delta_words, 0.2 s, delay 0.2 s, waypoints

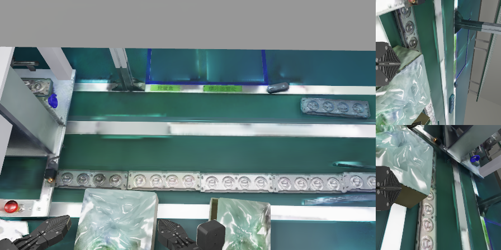R -61 864 124, -56 59 58, 82 44 35, 0. L -302 869 135, 66 40 64, 75 -30 -59, 0. Camera 960, 0 91 42, 100 0 0

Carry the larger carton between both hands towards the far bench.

R left 14 down 24 near 4 tipnear 1 L right 14 down 22 near 4 cw 1 tipright 1
